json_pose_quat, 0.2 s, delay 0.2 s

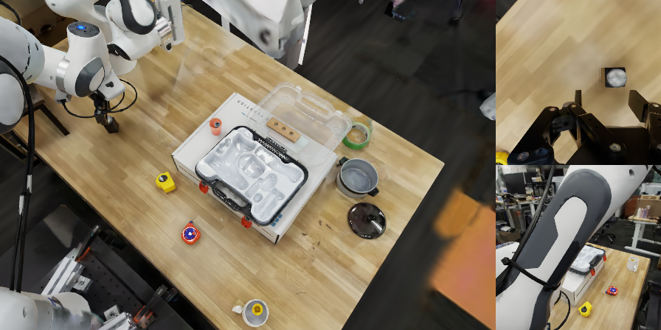R 470 410 126, -17 15 -97, 71 70 -1, 62. Camera 269 -351 1001, 36 28 -89, 62 -78 1
{"arm": {"position": [0.470, 0.410, 0.126], "rotation": [0.108, -0.385, -0.916, -0.038], "gripper": 0.062}}

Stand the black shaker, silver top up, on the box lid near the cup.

{"arm": {"position": [0.479, 0.418, 0.118], "rotation": [0.104, -0.382, -0.917, -0.042]}}
